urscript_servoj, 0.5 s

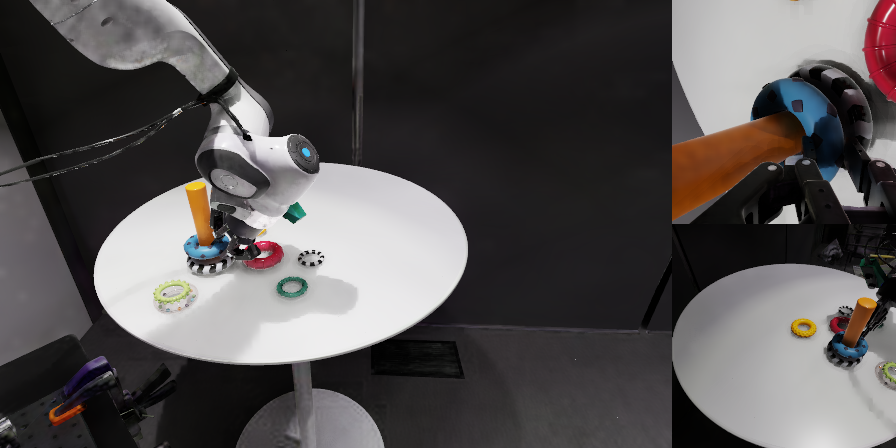R joints 18 23 -13 -126 60 121 130, 485 189 61, -16 66 -73, 13 -72 -68, 28. Camera 170 -488 518, 60 62 -50, 71 -70 -1
servoj([0.3161, 0.3970, -0.2236, -2.2001, 1.0513, 2.1192, 2.2720])
rq_move(174)

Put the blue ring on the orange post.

servoj([0.3067, 0.4294, -0.2109, -2.1819, 1.0891, 2.1383, 2.2336])
rq_move(131)
